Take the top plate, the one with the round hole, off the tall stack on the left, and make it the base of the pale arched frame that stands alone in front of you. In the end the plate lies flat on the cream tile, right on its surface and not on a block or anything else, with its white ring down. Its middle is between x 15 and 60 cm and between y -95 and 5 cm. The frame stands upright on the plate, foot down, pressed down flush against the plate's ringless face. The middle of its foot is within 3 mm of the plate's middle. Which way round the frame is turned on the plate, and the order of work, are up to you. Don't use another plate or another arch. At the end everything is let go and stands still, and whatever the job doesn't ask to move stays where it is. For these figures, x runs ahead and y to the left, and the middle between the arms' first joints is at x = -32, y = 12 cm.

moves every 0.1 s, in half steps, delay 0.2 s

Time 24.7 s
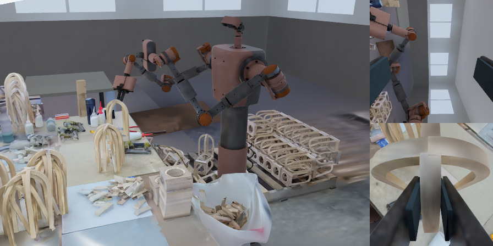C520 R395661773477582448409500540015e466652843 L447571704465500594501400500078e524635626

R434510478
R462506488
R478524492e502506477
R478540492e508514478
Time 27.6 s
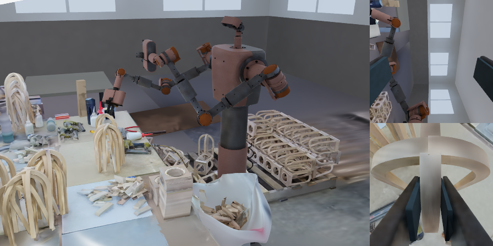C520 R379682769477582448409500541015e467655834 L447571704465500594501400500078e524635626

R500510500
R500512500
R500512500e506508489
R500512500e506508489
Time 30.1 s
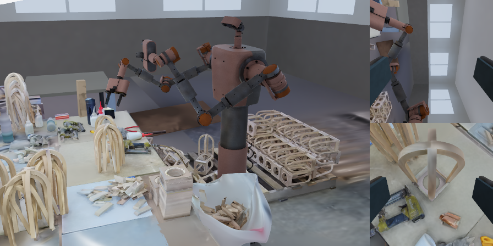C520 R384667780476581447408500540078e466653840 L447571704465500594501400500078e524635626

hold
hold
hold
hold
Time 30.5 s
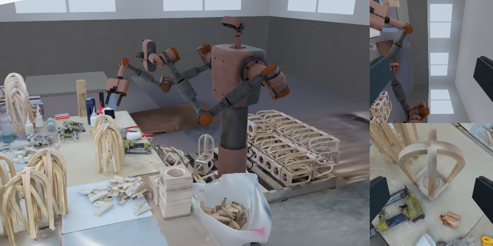C520 R384667780476581447409500540078e466653840 L447571704465500594501400500078e524635626

hold
hold
hold
hold
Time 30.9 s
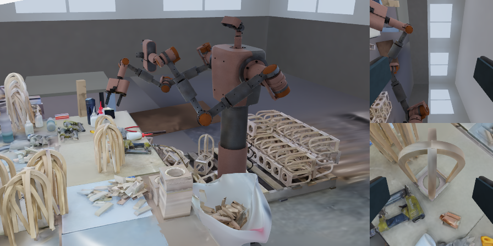C520 R384667780476581447409500540078e466653840 L447571704465500594501400500078e524635626

hold
hold
hold
hold
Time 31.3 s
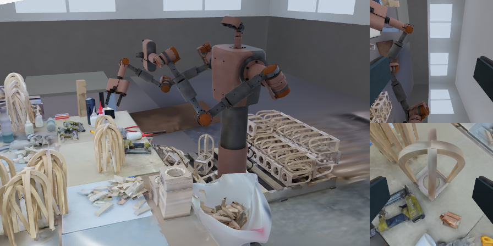C520 R384667780476581447409500540078e466653840 L447571704465500594501400500078e524635626

done
